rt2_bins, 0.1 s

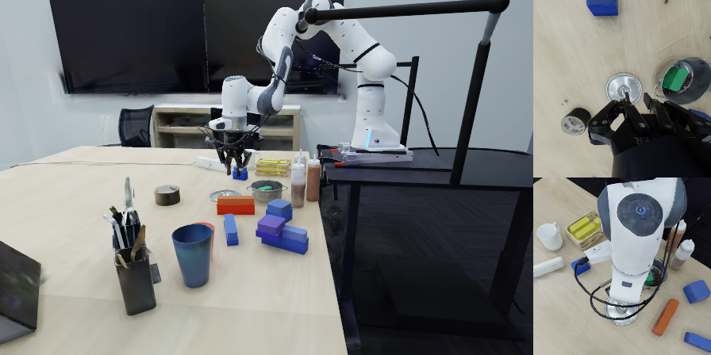R 537 292 96, 5 -2 -100, -96 27 -5, 37. Camera 282 1336 430, 12 -94 -31, -99 -12 0

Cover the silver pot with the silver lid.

0 131 128 125 128 128 130 146
